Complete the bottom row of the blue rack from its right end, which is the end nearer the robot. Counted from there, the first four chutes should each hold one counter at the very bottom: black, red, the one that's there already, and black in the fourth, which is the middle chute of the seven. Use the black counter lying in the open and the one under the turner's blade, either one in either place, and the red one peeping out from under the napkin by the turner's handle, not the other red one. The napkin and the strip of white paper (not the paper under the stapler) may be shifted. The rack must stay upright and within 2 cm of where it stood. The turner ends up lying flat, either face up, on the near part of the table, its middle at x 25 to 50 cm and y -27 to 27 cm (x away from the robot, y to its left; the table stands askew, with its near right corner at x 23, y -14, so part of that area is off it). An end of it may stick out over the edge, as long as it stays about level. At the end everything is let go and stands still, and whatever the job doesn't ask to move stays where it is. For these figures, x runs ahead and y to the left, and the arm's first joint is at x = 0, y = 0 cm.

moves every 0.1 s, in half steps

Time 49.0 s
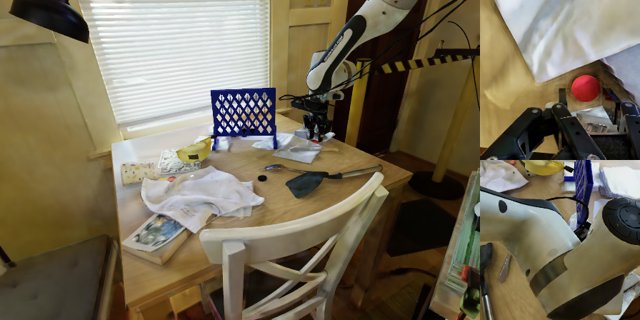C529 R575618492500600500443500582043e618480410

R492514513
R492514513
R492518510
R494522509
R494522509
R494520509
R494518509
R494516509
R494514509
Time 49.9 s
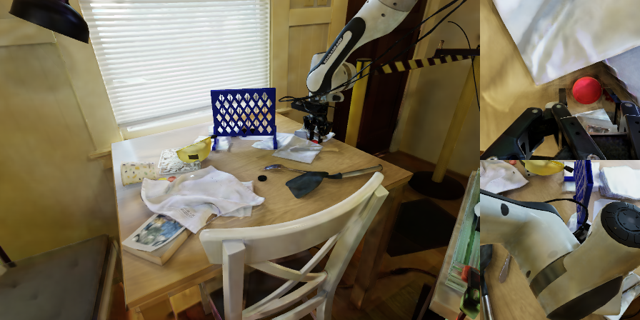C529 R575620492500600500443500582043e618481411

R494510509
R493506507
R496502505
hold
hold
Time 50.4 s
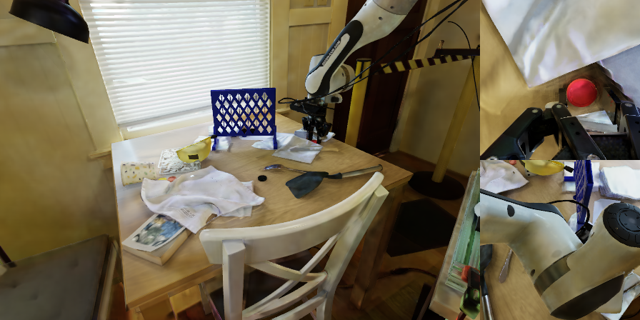C529 R574621494500600500443500582043e617483412

R501496497
R501498497
R502498496
R502498496
R502498496
R502498496
R502498496
R502498496
R502498496500500500460
R502498496500500500460
R502498496500500500460
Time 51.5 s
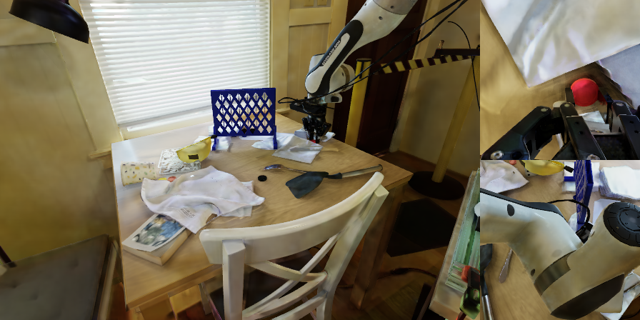C529 R574621494500600500443500582030e617482412

R502500496500500500470
R502500496500500500471
R502500496500500500471
R502500496
R502500496
R502500496
hold
R501492497
R500484500
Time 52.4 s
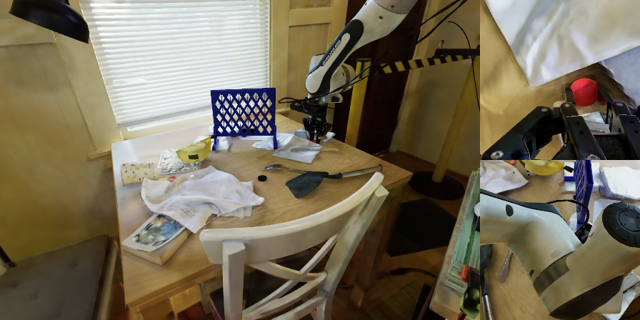C529 R575621493500600500443500582030e618482411

R497458499
R496432501502498499490
R482408488510494493490
R471396474518490488490
R457398457532484479490
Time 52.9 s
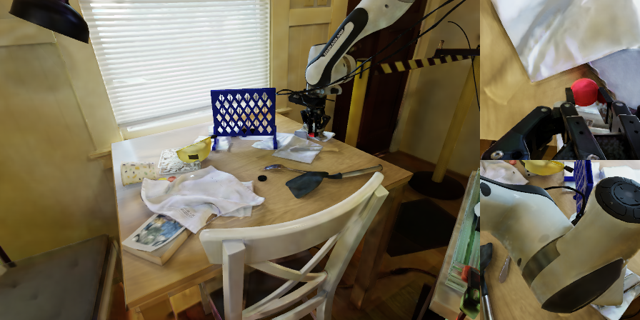C529 R571611492501600504439497580030e618476406

R446404445540484473490
R440412446547482473490
R437416453550482474490
R439416466551482475490
R440414475552482477490
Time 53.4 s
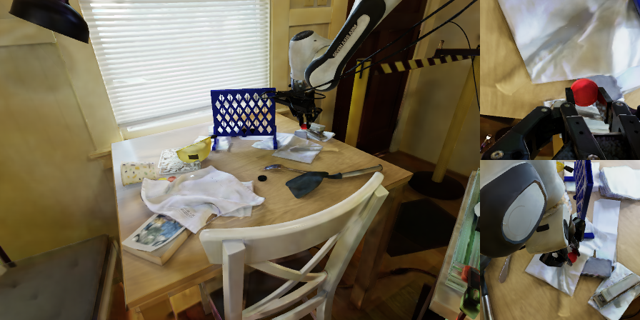C529 R559596481516594531428490568030e612468388

R440412485552482477490
R440412490551482475490
R439410495551482475490
R435406500551482475490
R431402508554480476490
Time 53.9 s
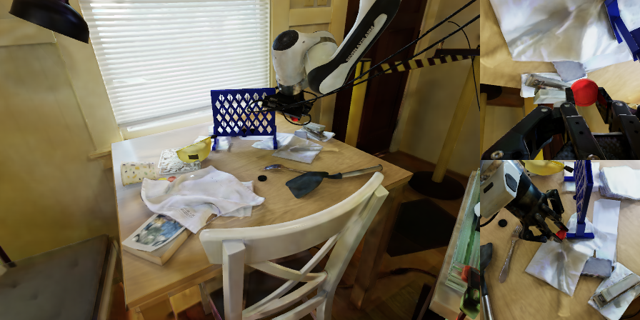C529 R548583475523578558417485553030e608465377

R425400514555480475490
R421400519557480477490
R418400521557480477490
R415402528558478478490
R411406533558478478490
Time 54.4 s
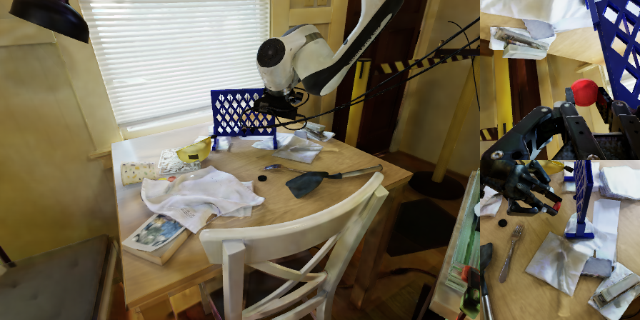C529 R538570474524558578409486538030e605465370

R409406537559476477490
R406406539559476477490
R404406543559476477490
R400404545559476477490
R404412555556476479490
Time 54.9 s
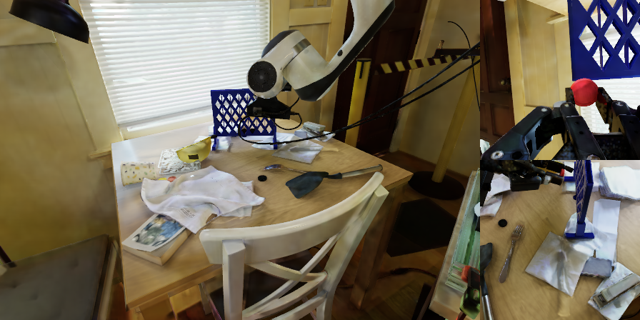C529 R526555478518526595402495520030e598470365

R409418558555476482490
R427444568544480487490
R444464567536486493490
R455480562528488496490
R456484549523490499490
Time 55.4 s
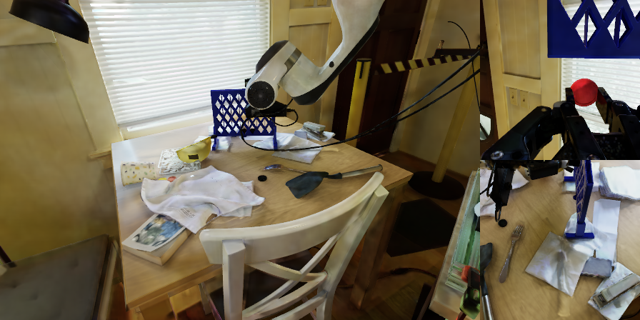C529 R521550488512508599401501512030e592476365

R457490541517490501490
R457494533516490502490
R458496528514490503490
R458498528512490504490
R460498527512490504490
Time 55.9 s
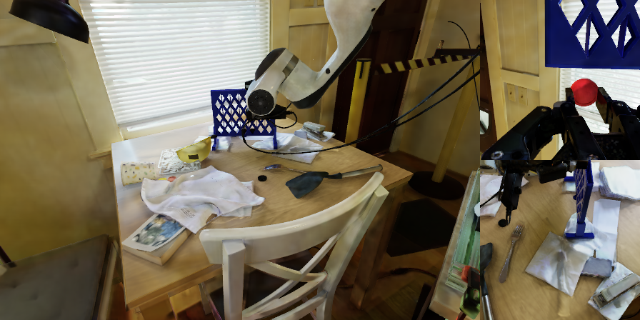C529 R521552491512504599401502512030e590480366

R458498523511490505490
R458500521509490503490
R459498518509490503490
R458494516509490503490
R458490513508490504490
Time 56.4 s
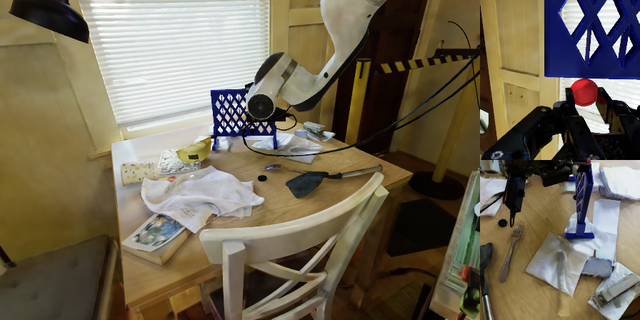C529 R521554493512503599401503512030e588482367

R458488513508490504490
R460486512508490504490
R460486512508490504490
R466490511508492504490
R477496508505494504490
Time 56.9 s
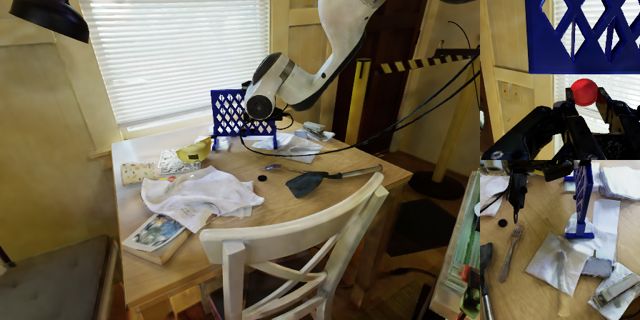C529 R517552494509501600400501509030e587483368

R487498506
R495500503
hold
R503498498
R503498498
R503498498
R503498498
R503498498
R502498496
R502498496
R502498496
R502504496
R502508496
R502512496
R502516496
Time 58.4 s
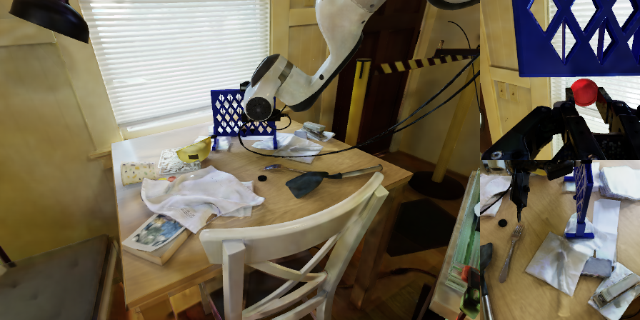C529 R515553495507500600400500507030e586485368

R503518498
R503520498
R501522497
R501524497
R501520497
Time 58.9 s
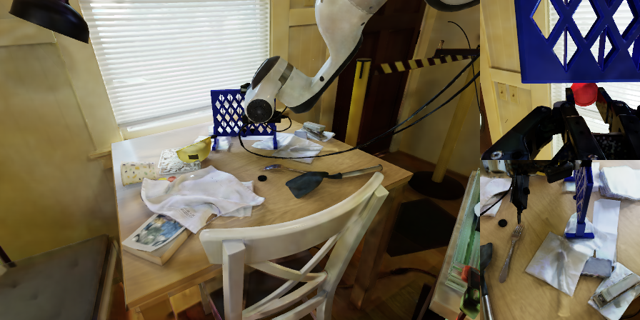C529 R515555494507500600400500507030e586485368

R501516497
R499512498
R499510498
R499510498
R500508500
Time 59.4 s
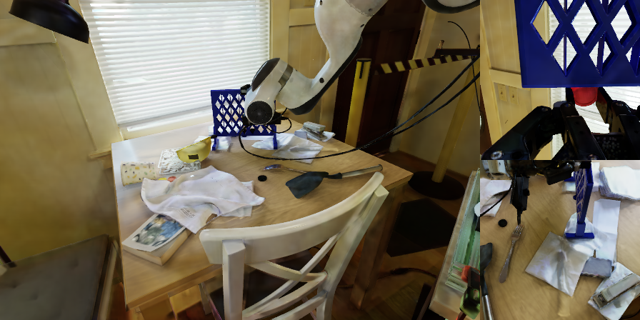C529 R515556494507500600400500507030e586485368

R501506502
hold
hold
hold
hold
hold
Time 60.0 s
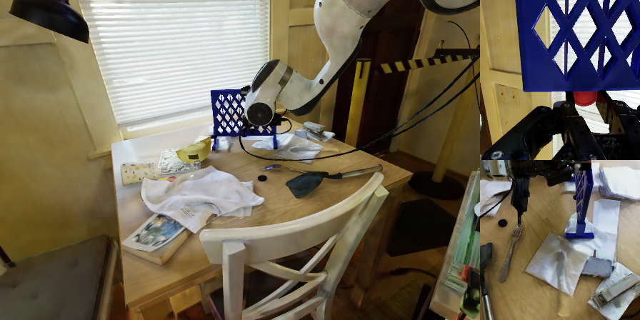C529 R516557494507500600400500507030e585486368

hold
hold
hold
hold
hold
R500500500499500498521
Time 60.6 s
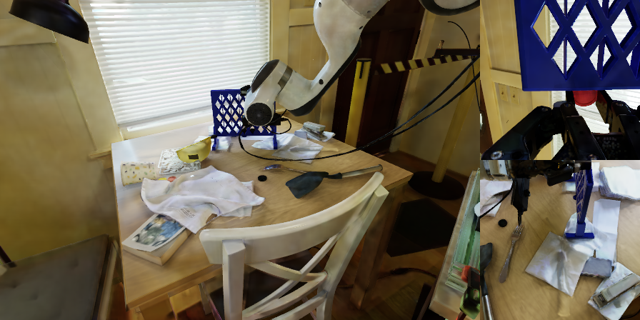C529 R515556494508500600400500508030e585486368

R500500500499500498521
R500500500499500498521
R500500500499500498513
hold
hold
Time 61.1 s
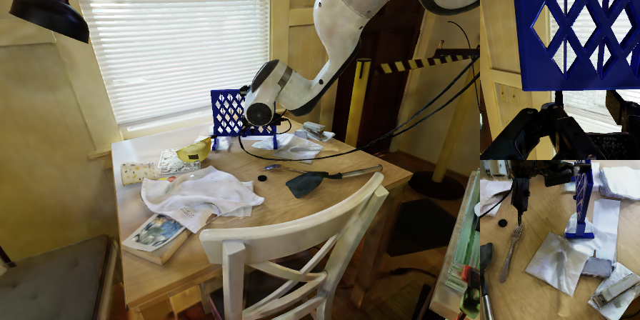C529 R515556494508500600400500508050e585486368

hold
hold
hold
hold
hold
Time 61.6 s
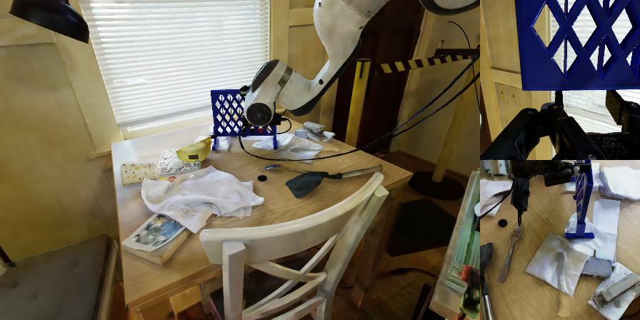C529 R515556494508500600400500508050e585486368

hold
R499498488496500501500
R500496478489500502500
R499496455479502504500
R499496433467504508500
R502510417455504508500
R508526408448504508500
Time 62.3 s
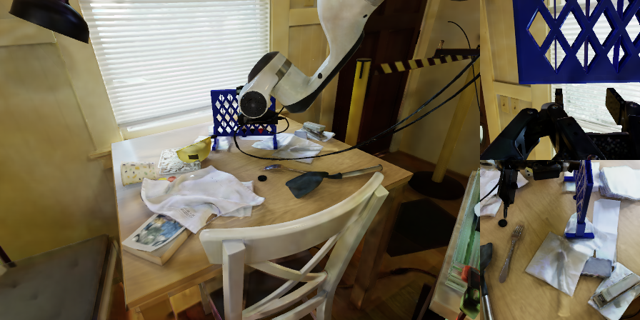C529 R512557487509513599400499509050e588482368

R514546406443504509500
R518562408442504510500
R519570413442504510500
R520574415441504508500
R517572414441506508500
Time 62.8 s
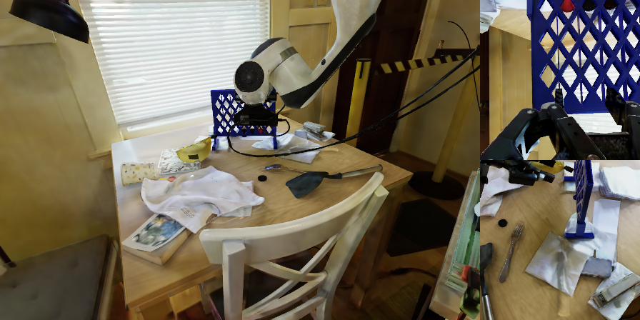C529 R512568473510545589401497513050e594475369

R516570412442506510500
R513570412442504510500
R513570412442504510500
R515570411442504510500
R515568411443506512500
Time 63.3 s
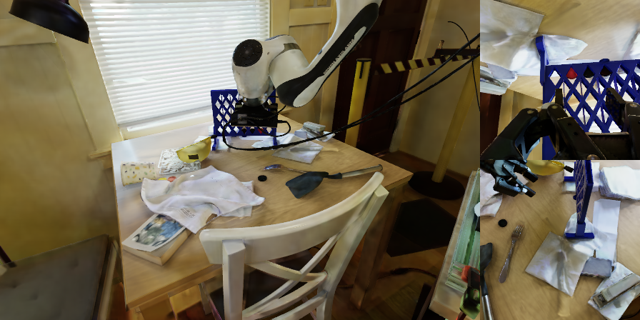C529 R511581459509573568401497517050e598472373

R515566411443506512500
R514566409445506511500
R514566409445504511500
R512566410445504511500
R512566410445506511500
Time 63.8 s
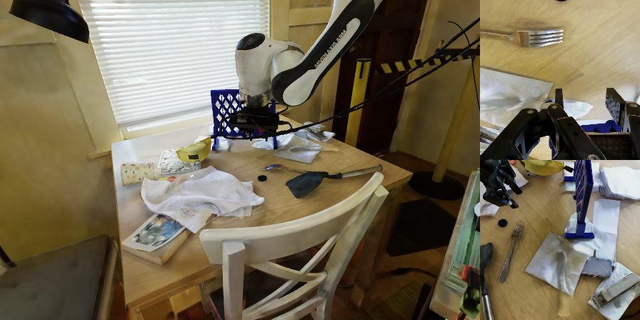C529 R511593445506591542402498520050e600472378

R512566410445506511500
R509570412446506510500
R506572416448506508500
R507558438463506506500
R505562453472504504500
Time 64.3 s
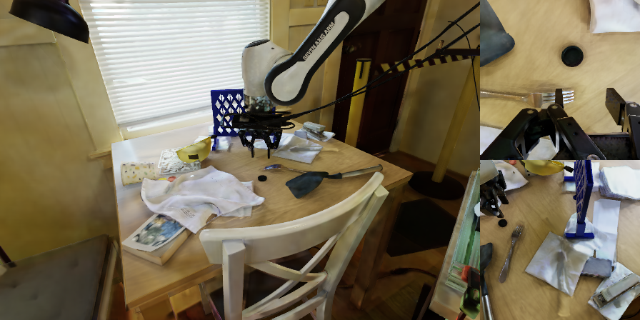C529 R511604431502600509403499523050e602474385

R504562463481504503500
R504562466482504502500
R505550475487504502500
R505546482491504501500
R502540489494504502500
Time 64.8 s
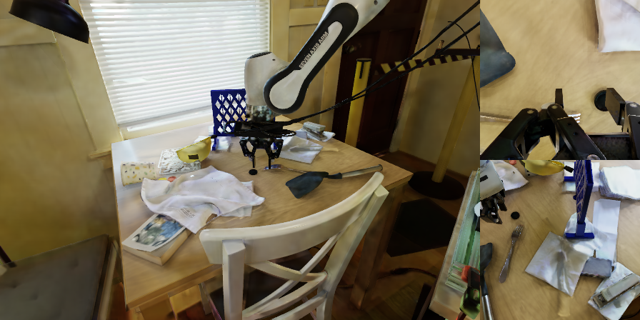C529 R512611428500600502403500523050e600477388

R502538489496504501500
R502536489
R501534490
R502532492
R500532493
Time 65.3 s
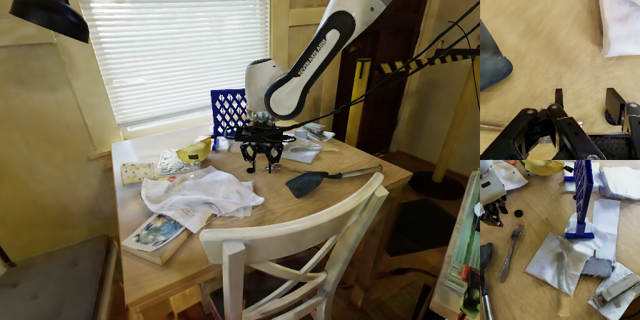C529 R512615427500600501403500523050e599479389

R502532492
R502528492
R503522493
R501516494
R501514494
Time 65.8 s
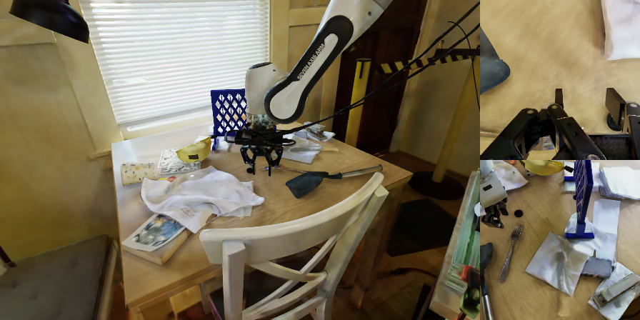C529 R511617427500600501403500523050e598480390

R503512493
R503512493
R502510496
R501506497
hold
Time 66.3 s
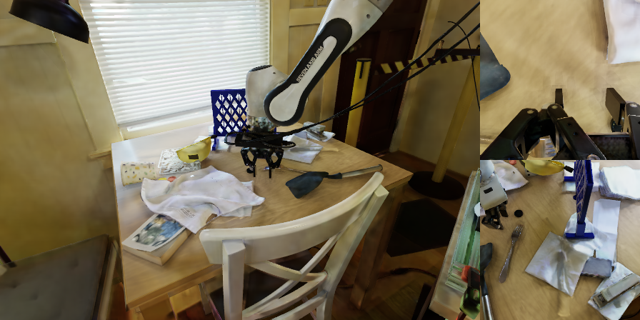C529 R512619426500600500403500524050e597481390

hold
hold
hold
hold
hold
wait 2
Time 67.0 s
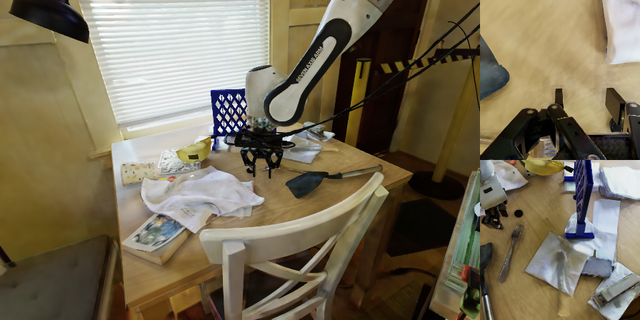C529 R512619426500600500403500524050e597481390

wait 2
R491488518
R480480535
R470482549
R470490552
R470502549
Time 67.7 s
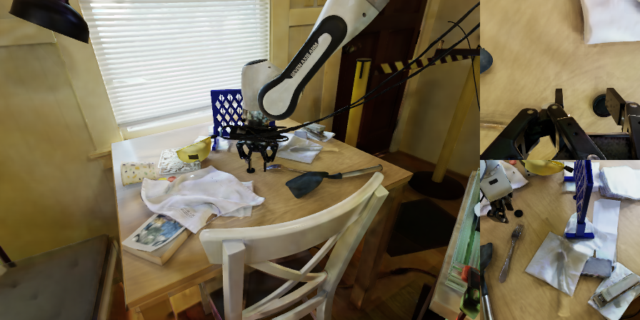C529 R507615433499600502404499527050e596482390

R475510541496496498500
R482512531496496498500
R488514525495496496500
R490514521495496496500
R492514520495494496500
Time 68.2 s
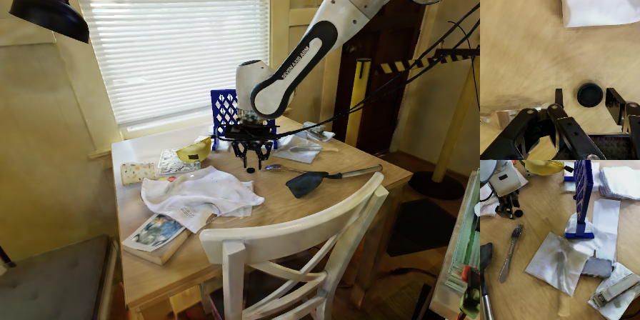C529 R504617437499600502404499527050e594487392

R492514520496494498500
R494516521496494498500
R494516521496494498500
R497512517495496496500
R501510512495496496500
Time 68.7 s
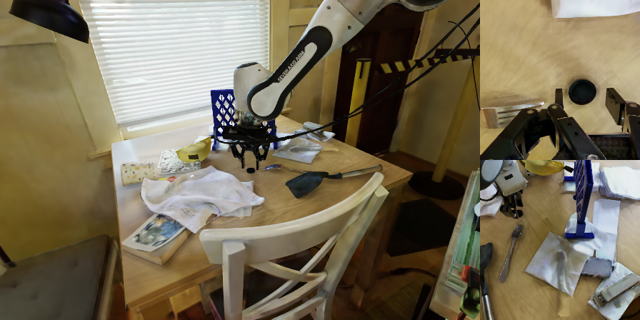C529 R502618440499600502404499527050e593489394

R503506508496496498500
R503504505496494498500
R505504504496494498500
R505504504496494498500
R505504504496496498500
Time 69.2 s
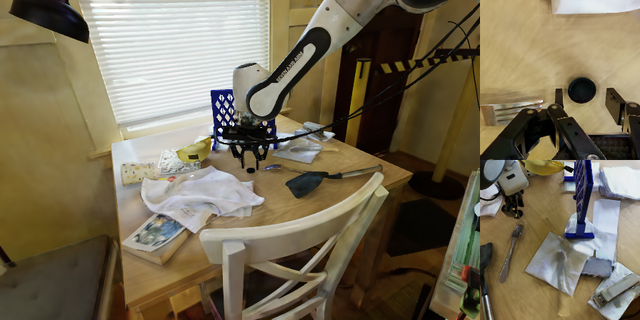C529 R502619441500600502403500526050e593490394

R503502501
R499502498
R498500497
R498500497
hold
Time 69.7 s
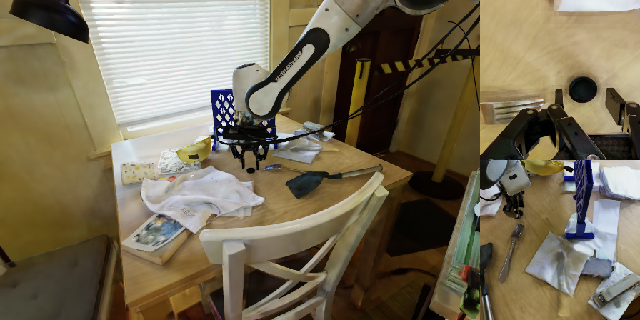C529 R502619441500600500403500525050e593491395

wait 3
R498504501
R497508502
R498512501
R500514500
R500510500
R498506501
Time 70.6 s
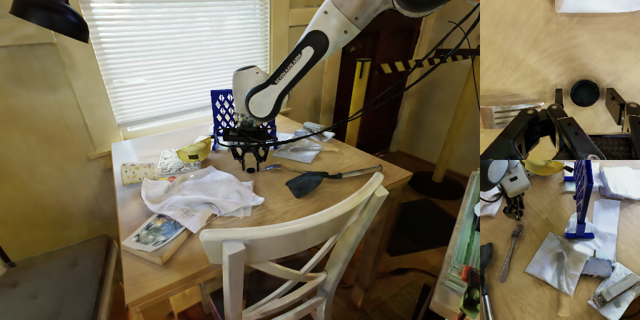C529 R503621441501600500403501525050e592492395

R497502502
R497500502
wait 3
R498502501501500502460
R498502501501500502460
R498502501501500502460
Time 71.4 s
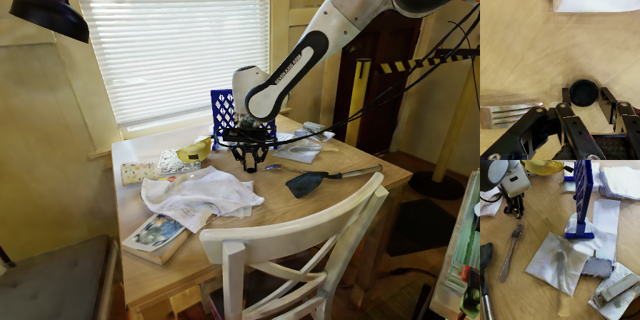C529 R502621441500600500403500525033e592492395

R500502500500500500464
R503502501500500500471
R503500501500500500471
R503500501500500500471
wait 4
R503494501
R502486499
R503460501
R503434501
R508406512512500497490
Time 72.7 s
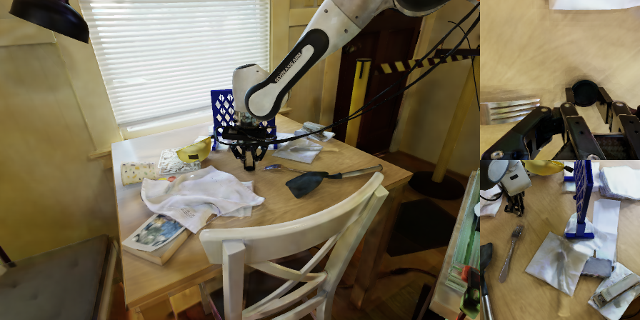C529 R501618442499600501403499525030e593491395

R517390518523498494490
R533386528537498490490
R547392534548498485490
R551396536555498485490
R550400539558498485490
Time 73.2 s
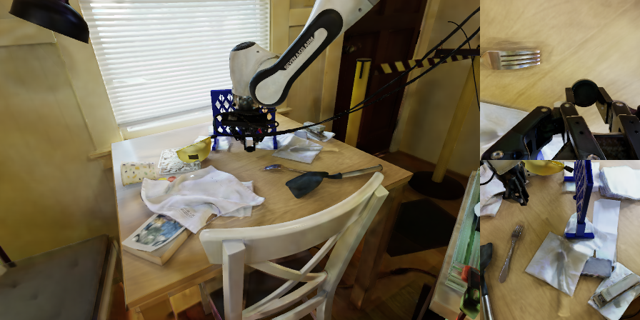C529 R503601450503597524402498521030e595482387

R549402541557498488490
R546402544558498490490
R546402546558498493490
R543400546558498493490
R542400544558498493490
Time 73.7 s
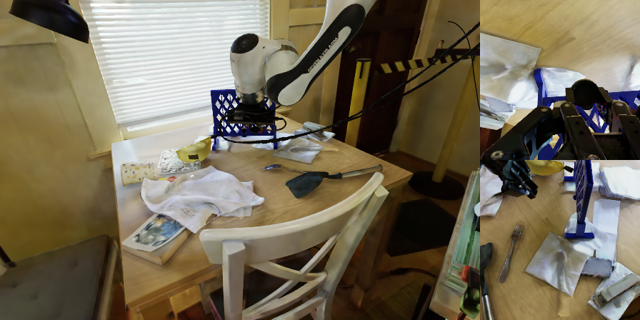C529 R509586459508582556402498517030e597475377

R542398544558498493490
R544398545559498492490
R544396545559498492490
R542394544559498492490
R540392545560498493490
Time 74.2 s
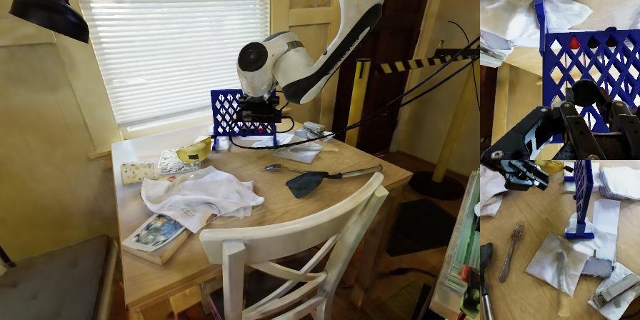C529 R515572469510557581401498513030e598472370

R539392544560496493490
R537392545559496494490
R536392543559496494490
R533390543560496496490
R528400546557494495490
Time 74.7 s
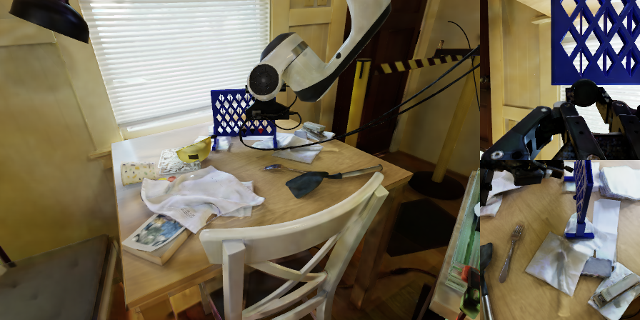C529 R521556479510526596401500510030e598471366

R525410548555494497490
R517440554544494497490
R507466553533496499490
R499482549526496499490
R491484537520496501490
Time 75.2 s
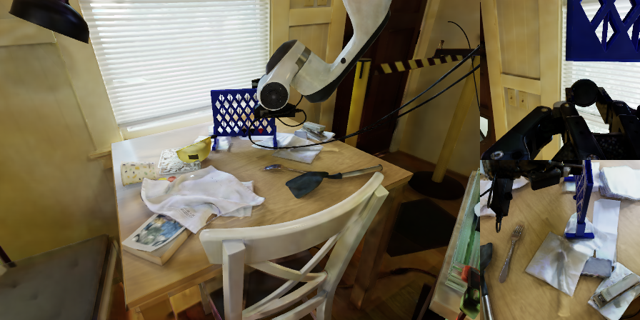C529 R526551487509508599400502509030e596473366

R485488532518496502490
R482488527517496503490
R482490524514496503490
R481490522514496503490
R483488521512496504490
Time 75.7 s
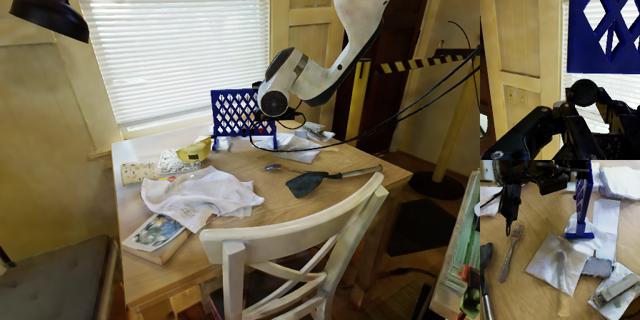C529 R526553491509505599400502509030e593476367

R483490518512496504490
R482492517511496502490
R482490512509496503490
R481486511509496503490
R481484508509496503490
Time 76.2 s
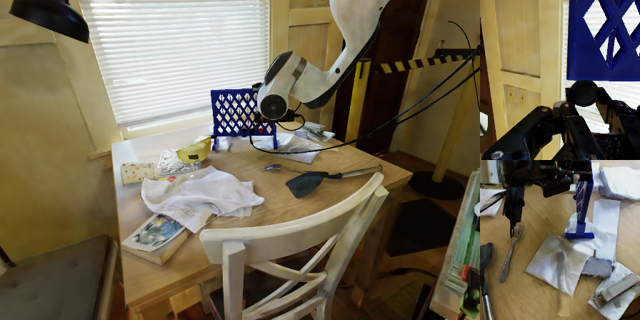C529 R526555492510503599400502509030e591478367

R483484507509496503490
R483484507508496504490
R483484507508496504490
R486486507507496503490
R491488504506498501490
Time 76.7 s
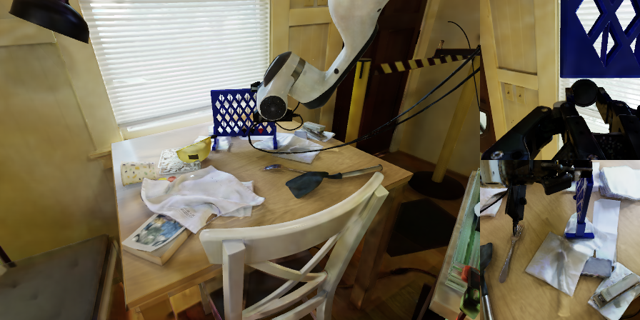C529 R525553493508501600400500508030e591478367

R495492503
R497496499
hold
hold
hold
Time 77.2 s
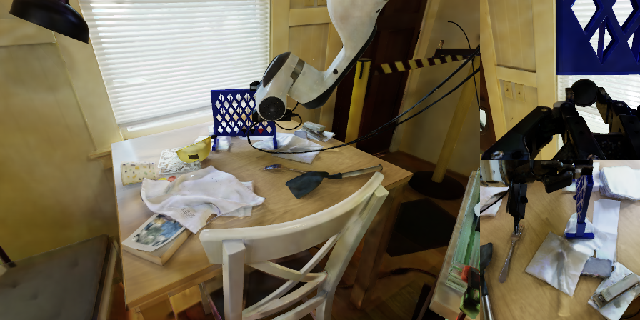C529 R524553493508500600400500508030e590479367

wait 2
R502504499
R503508498
R503512498
R502514499
R502516499
R502516499
R502516499
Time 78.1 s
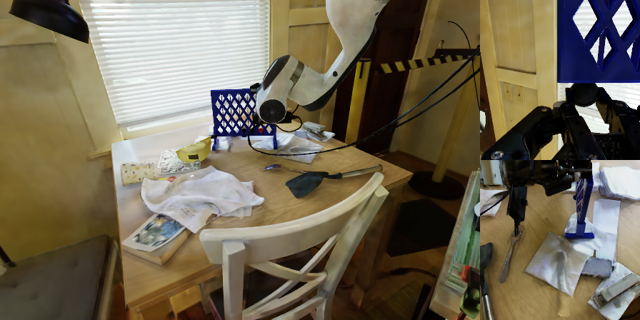C529 R524555493508500600400500508030e590480368

R502514499
R500510500
R500506500
hold
hold
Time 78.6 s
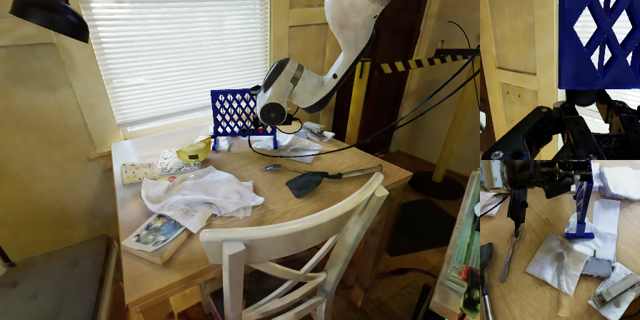C529 R524557493508500600400501508030e589480368

hold
R498500501500500500521
R500500500500500500521
R500500500500500500521
R500500500500500500513
